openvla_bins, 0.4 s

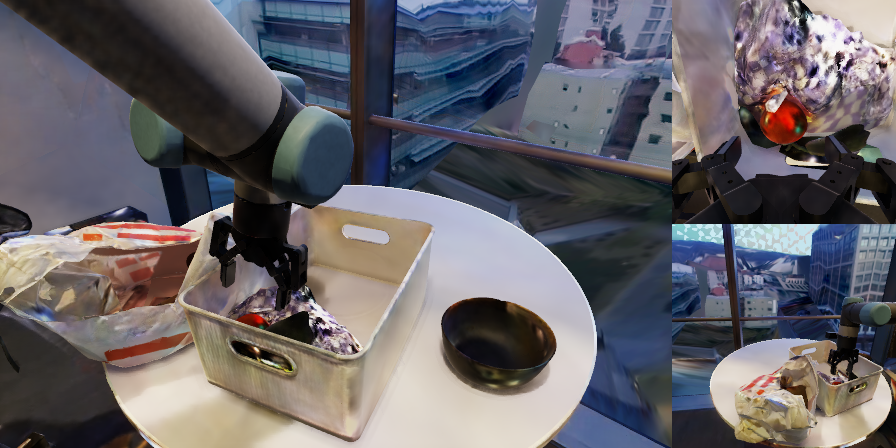R -118 99 598, -16 90 41, 89 31 -32, 85. Camera 534, -2 -88 -47

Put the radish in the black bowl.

121 175 151 128 128 128 255
